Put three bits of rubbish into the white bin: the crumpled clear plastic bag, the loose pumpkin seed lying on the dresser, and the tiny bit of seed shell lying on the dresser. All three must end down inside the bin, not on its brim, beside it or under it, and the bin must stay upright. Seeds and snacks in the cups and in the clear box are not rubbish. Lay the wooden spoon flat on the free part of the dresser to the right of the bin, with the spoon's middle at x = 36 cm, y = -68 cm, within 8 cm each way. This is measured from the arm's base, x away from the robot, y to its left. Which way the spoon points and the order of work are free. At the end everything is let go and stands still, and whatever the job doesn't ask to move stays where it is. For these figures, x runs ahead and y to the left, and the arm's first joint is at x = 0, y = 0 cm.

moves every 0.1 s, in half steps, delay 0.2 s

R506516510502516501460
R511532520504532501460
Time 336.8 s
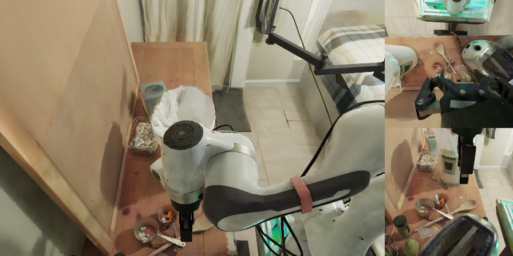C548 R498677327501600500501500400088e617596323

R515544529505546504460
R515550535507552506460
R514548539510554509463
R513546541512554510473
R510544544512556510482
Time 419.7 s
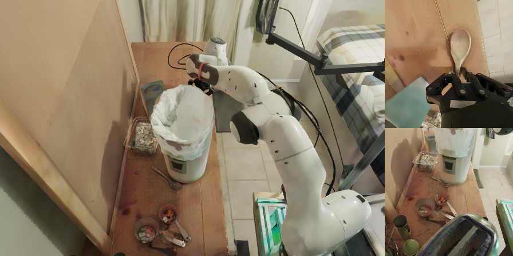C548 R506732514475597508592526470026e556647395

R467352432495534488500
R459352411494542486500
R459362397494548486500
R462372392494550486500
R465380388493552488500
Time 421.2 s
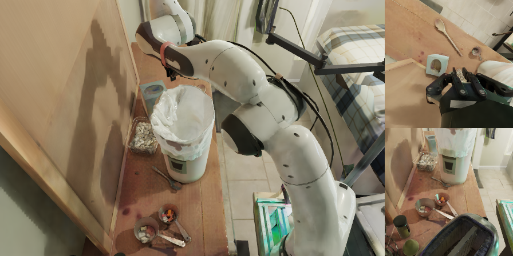C548 R478666470504599514550510414026e544616365

R464426384501544502500
R470440394501538502500
R478452402500534500500
R489470430500526500500
R491474431500526500500
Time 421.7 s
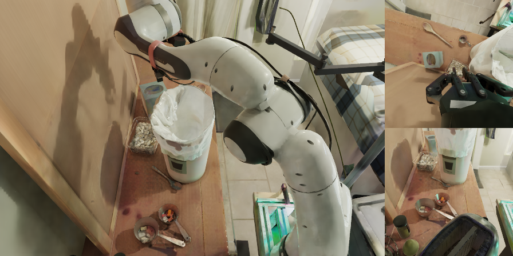C548 R469652450508599514527512405026e544611356

R490474426501526502500
R487472413501530502500
R492476425501524502500
R494482417501522502500
R498488412499524502500
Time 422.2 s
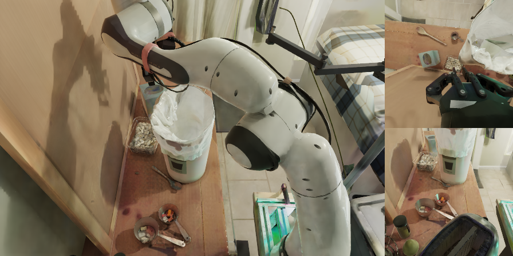C548 R465647438509599514513513402026e544609351

R497492401499526504500
R503496418499522504500
R504498414499522504500
R505502408499522504500
R504506399501524504500
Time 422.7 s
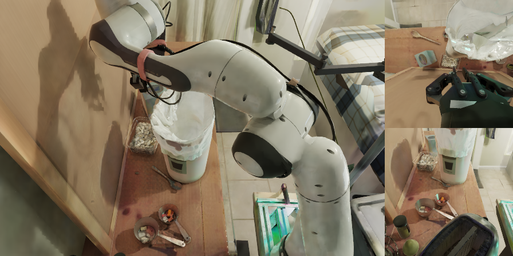C548 R461643425510598515501515401026e546605345

R506508414501518504500
R505512410500520506500
R503518407500520506500
R499522400502522509500
R500520419502518509500
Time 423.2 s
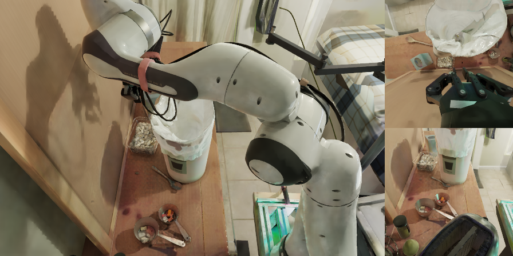C548 R459643410511598514489516402026e550601339

R499526416502518509500
R500532413503520511500
R498538404503522511500
R502534420503518511500
R505540418501518511500
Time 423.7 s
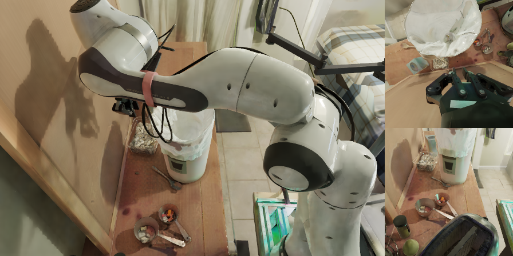C548 R457645396511598515476517404026e556598335

R505548418503520511500
R503556409502524513500
R505548424503518511500
R506558427501520511500
R507566431501522513500
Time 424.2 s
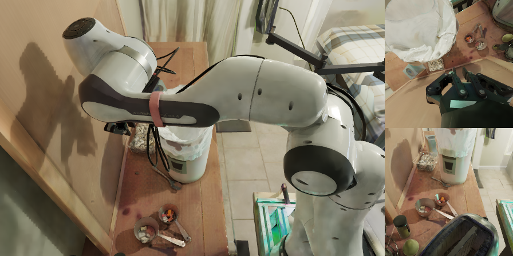C548 R455651382509598515464518408026e561595332

R506578427502526515500
R509566440501520513500
R510572444501520513500
R510580451500522515500
R508592450500526515500
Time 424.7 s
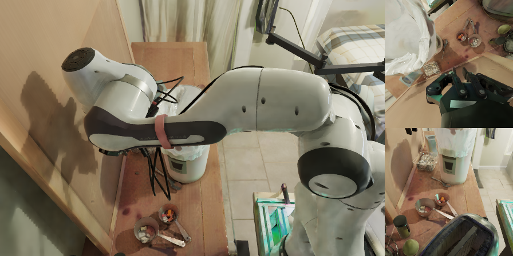C548 R453662373507599515452516414026e564594330

R512578458501520513500
R513582462501520513500
R511586468498522514500
R511596470498524516500
R514578473499518512500
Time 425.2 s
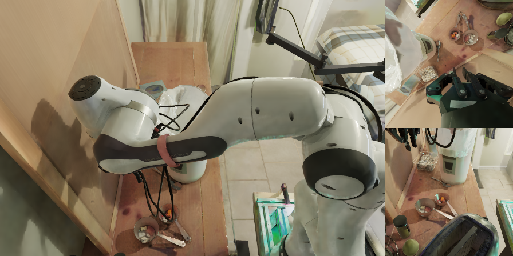C548 R451675368504599515440514422026e565594329

R513584475497518512500
R510588478497520512500
R507596481496522513500
R507586483497518512500
R506580485495516509500
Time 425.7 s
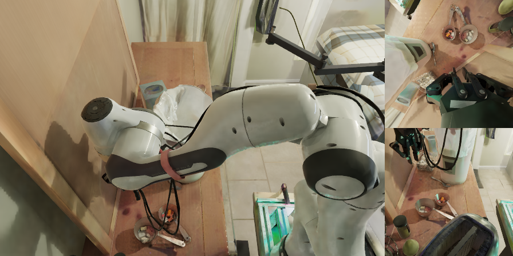C548 R451689367500599515430511429026e565594329

R507570490495512509500
R507562490495512509500
R507556490493510509500
R508548488494510507500
R508542488494508507500
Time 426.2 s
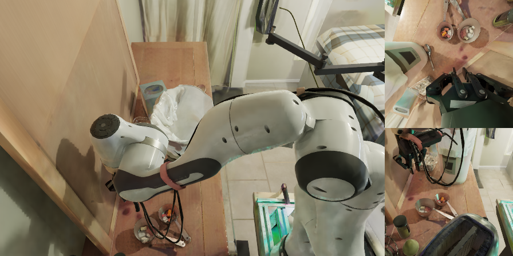C548 R451700368499599515426509433026e562595329

R508538486494508507500
R508536486494508507500
R508536486494508507500
R508536486494508507500
R508530486494508507500
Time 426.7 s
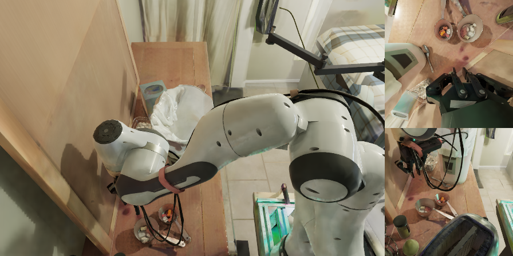C548 R451705368499599515425509435026e560595329

R508524486494506507500
R509518484494506507500
R511516484494506507500
R511514484494506507500
R511514484494506507500
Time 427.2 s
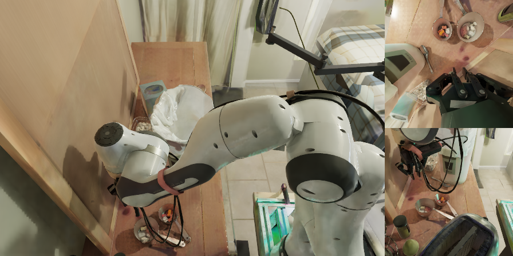C548 R450707368498599515424508435026e559596329

R512512487495504505500
R512506489
R509498492
R506492493
R503492497
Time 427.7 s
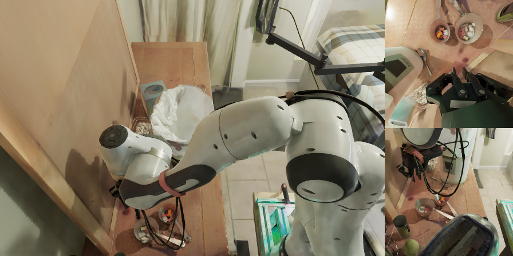C548 R451710367496599513422505437026e559596329

R501494498
hold
hold
hold
hold
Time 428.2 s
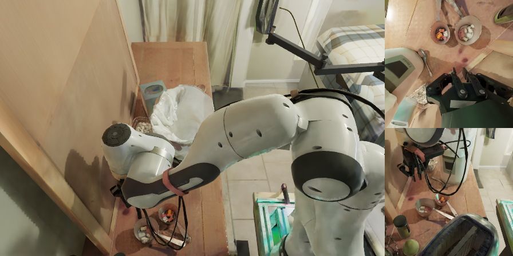C548 R452708366495599512422504437026e561595329

hold
hold
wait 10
Re493502488
Re489502472
Re485504456
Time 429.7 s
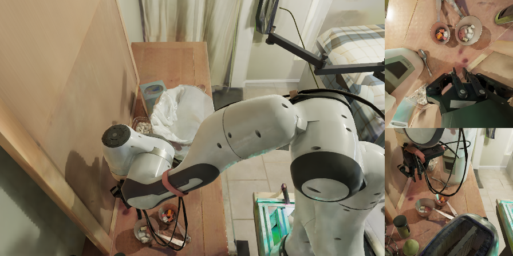C548 R452709367496599512422504437026e560595328

R497500495e480508438
Re475512420
Re472518409
R500498508e468524399
R501496511e469530398
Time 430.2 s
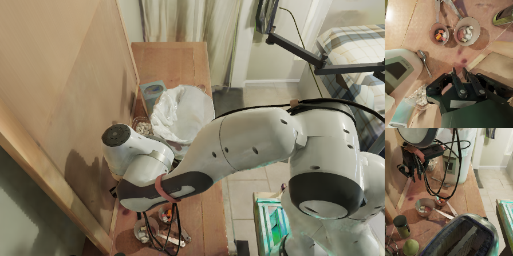C548 R451709365495599511422503437026e558597319

R501494511e469534398
R502494507e470540400
R501496504e471544404
Re472548409
Re470552415
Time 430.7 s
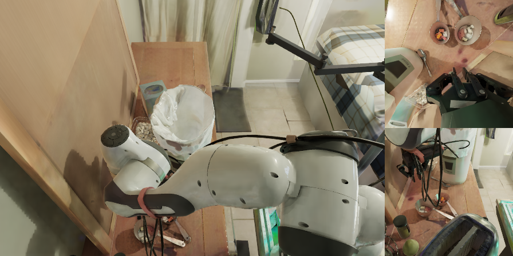C548 R451708366496599512423505437026e552603302

R503500503e471556419
Re470560423
hold
hold
hold
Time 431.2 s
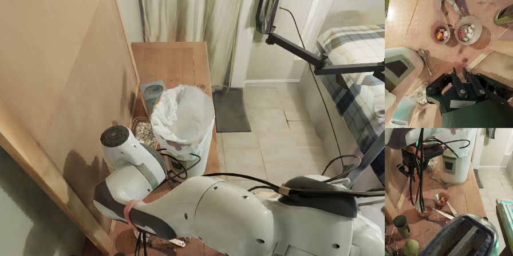C548 R451708367496599513423505437026e547611289

R500500494
R500498494495500503500
R500498494
R500500494
R500502492
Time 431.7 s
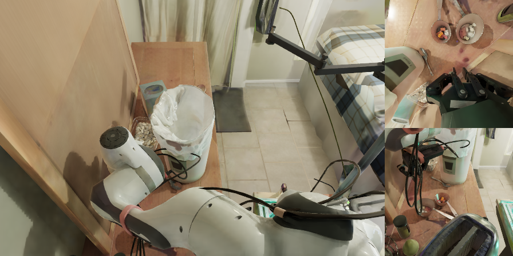C548 R451708367496599514422506437026e545615285

R500502492
R502502494
R502502494
R503502497
R502502499
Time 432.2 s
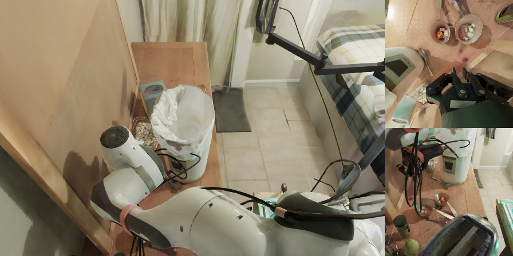C548 R451708366496599514423505437026e546614285

R502504499
R502504501
hold
hold
hold
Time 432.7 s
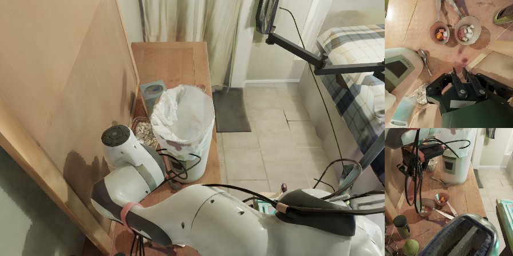C548 R452708366496599512422504437026e546614285

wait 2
R499500504
R499498504
R496516530510500507500
R492532556520498516500
R496532551517498513500
R497540562520498516500
R492542573524500519500
R493532562520500516500
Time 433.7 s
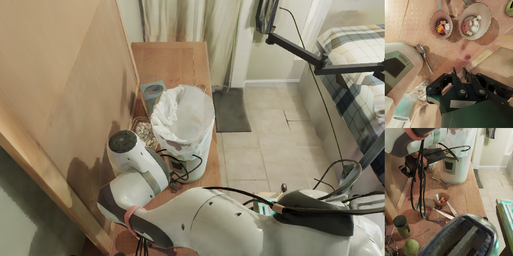C548 R451712371489597520423504436026e545614285

R494538571521500514500
R491540583523500515500
R491530568520500512500
R493532575518500509500
R492528573515500506500
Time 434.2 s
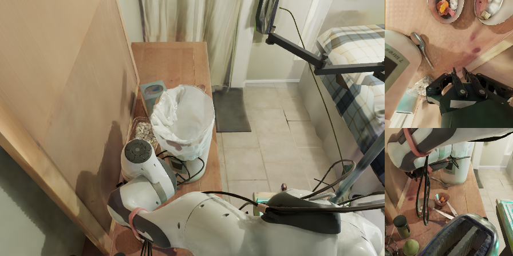C548 R449719382479593530423503436026e542616287

R489526568513500506500
R488526565511500505500
R484520558509500505500
R483518553507500504500
R482514547506500502500
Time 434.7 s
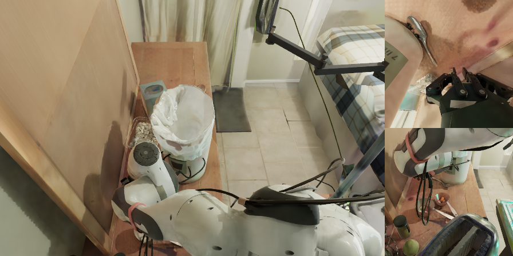C548 R449723391475590535423504437026e537618290

R485512539
R486512535
R486512534
R488514536
R487516538
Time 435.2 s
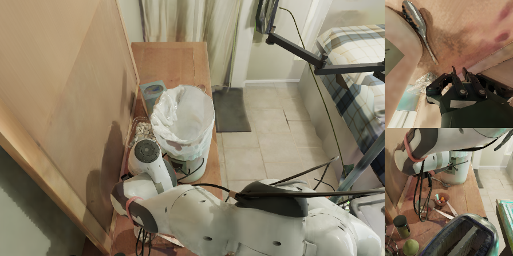C548 R447725395475590536423503437026e534619293

R490514535
R492512529
R493510525
R492508521
R492508521
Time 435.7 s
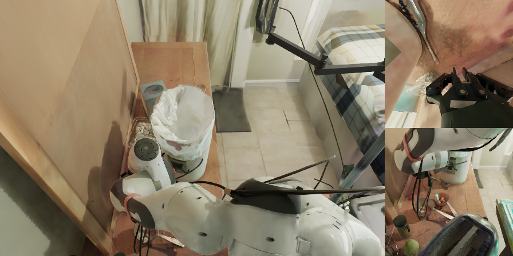C548 R447726397475590536423503437026e532621295

R495508519
R498506516
R498504508
hold
hold
